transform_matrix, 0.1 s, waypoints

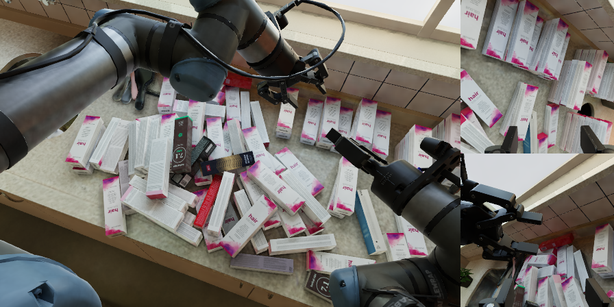R 524 -93 303, 66 69 -30, 37 -64 -67, 70. L 615 -12 298, 21 -62 -75, 29 -69 66, 63. Camera 153 11 791, 47 16 -87, 33 -94 1
right matrix: 0.657 0.371 0.656 0.524 -0.327 -0.644 0.692 -0.093 0.679 -0.669 -0.302 0.303; gripper: 0.070
left matrix: 0.932 0.294 0.213 0.615 0.361 -0.693 -0.624 -0.012 -0.036 0.658 -0.752 0.298; gripper: 0.063

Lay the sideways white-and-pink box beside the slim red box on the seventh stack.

right matrix: 0.654 0.368 0.661 0.524 -0.327 -0.650 0.686 -0.093 0.682 -0.665 -0.305 0.304; gripper: 0.069
left matrix: 0.971 0.220 0.096 0.514 0.238 -0.932 -0.272 0.055 0.030 0.287 -0.957 0.174; gripper: 0.062
